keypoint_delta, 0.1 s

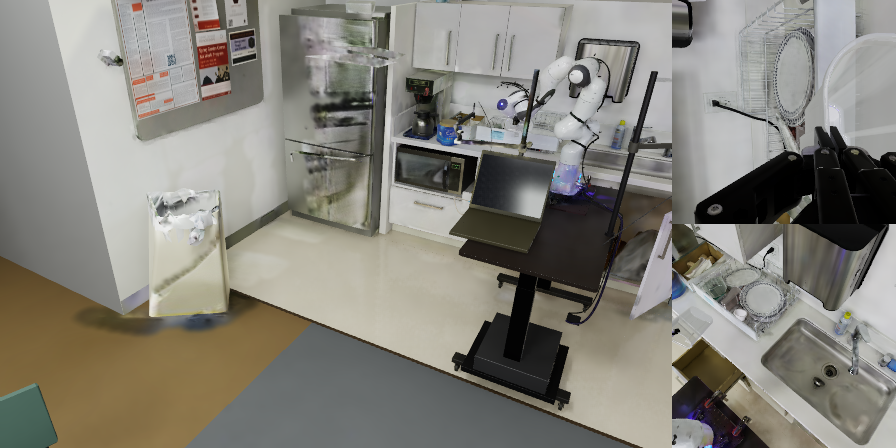R 1178 875 3166, 62 42 66, -25 91 -34, 4. Camera 1180, 0 46 89, 100 0 0

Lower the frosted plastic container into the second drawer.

R484520474496520493497510494
